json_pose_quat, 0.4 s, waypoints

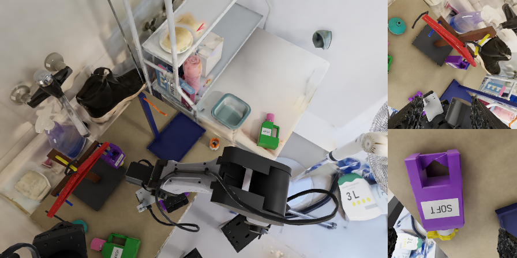R 223 12 165, 6 -3 -100, 99 -14 6, 86. L 199 217 508, 64 9 -77, 71 -45 54, 42. Camera 71 30 987, 32 -23 -92, -58 -81 0
{"right": {"position": [0.223, 0.012, 0.165], "rotation": [0.030, 0.756, 0.653, 0.014], "gripper": 0.086}, "left": {"position": [0.199, 0.217, 0.508], "rotation": [0.141, 0.792, 0.506, 0.311], "gripper": 0.042}}

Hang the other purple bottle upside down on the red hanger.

{"right": {"position": [0.214, 0.000, 0.155], "rotation": [0.048, 0.713, 0.698, -0.042]}}
